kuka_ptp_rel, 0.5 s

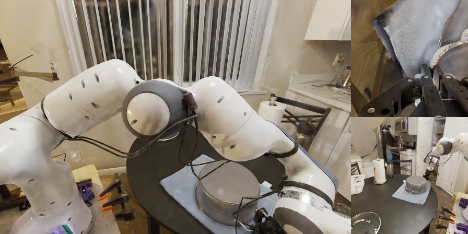R joints -32 60 -15 -77 47 105 -58, 536 -333 22, 11 61 -78, 12 78 62, 11. Camera 91 -482 628, 51 75 -43, 83 -56 1

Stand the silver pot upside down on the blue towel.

PTP_REL {A1 -0.14, A2 -0.01, A3 0.21, A4 0.05, A5 -0.19, A6 0.07, A7 0.09}
GRIP(0.4)
